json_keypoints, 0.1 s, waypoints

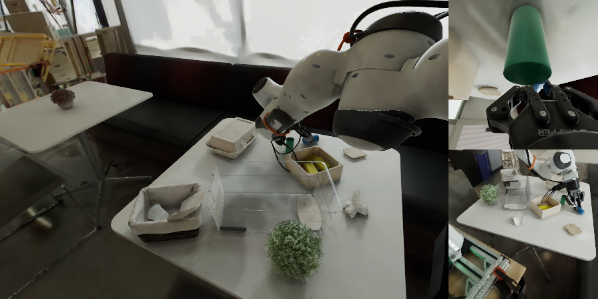R 578 -392 21, -36 -54 -76, 83 -56 0, 29. Camera 272 471 573, 55 -62 -56, -77 -63 -7
{"arm": {"points": [621.2, -327.9, 113.0, 557.4, -378.3, 21.5, 598.1, -405.9, 21.5]}}

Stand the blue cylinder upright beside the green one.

{"arm": {"points": [620.3, -327.7, 113.2, 568.8, -386.6, 21.7, 585.4, -397.7, 21.7]}}
